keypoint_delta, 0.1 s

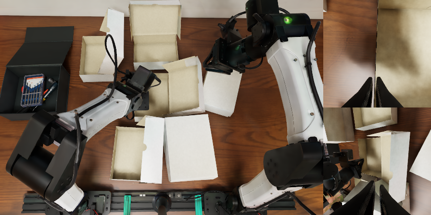R 151 542 318, -52 84 16, 85 53 1, 4. L -74 748 281, -1 95 33, 100 1 1, 3. Camera 790, 3 94 33, 100 -3 0

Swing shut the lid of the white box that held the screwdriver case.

R522541492505503498497498497 L500500500495500500504500500
